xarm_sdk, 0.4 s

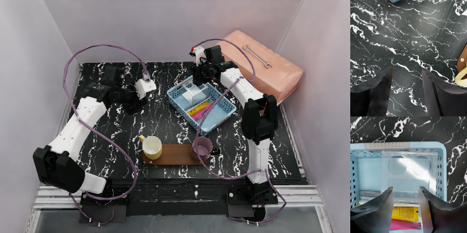R 511 -95 145, 56 44 -70, 61 -79 -1, 35. L 323 159 216, 40 -56 -72, -90 -38 -21, 41. Camera -170 15 943, 51 0 -86, 0 -100 0
right.set_servo_cartesian([510.5, -94.8, 145.1, -179.1, -45.3, 37.0])
right.set_gripper_position(345)
left.set_servo_cartesian([323.1, 158.5, 216.1, -164.1, -41.2, -77.7])
left.set_gripper_position(409)

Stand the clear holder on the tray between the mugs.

right.set_servo_cartesian([532.1, -85.4, 132.0, -179.3, -43.9, 34.8])
right.set_gripper_position(354)
left.set_servo_cartesian([323.2, 158.5, 216.2, -164.1, -41.3, -77.7])
left.set_gripper_position(412)
